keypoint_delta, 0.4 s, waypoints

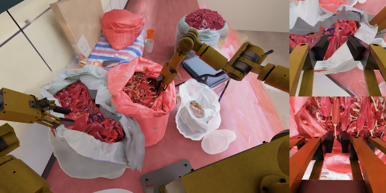R 83 695 571, -26 96 10, -31 -18 93, 15. L -315 499 267, 34 90 29, 52 8 -85, 41. Camera 1329, 0 80 60, 100 0 0

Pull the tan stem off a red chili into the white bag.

R485555497505500500504500500 L500500500502500496498500504
